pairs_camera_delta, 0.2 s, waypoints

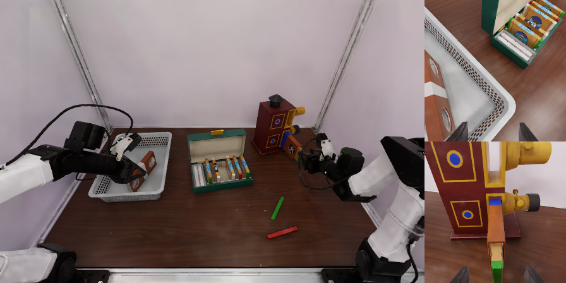R 381 46 813, -30 -44 85, 95 -18 25, 50. L -241 92 655, 54 24 81, 75 31 -59, 48. Camera 659, 0 -77 -63

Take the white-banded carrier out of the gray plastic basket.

R: position x=+0 y=-1 z=-2 rotation rx=+0.5 ry=+0.0 rz=-0.7 grip=+1 | L: position x=-40 y=+25 z=+17 rotation rx=-7.6 ry=-13.4 rz=+0.0 grip=+5
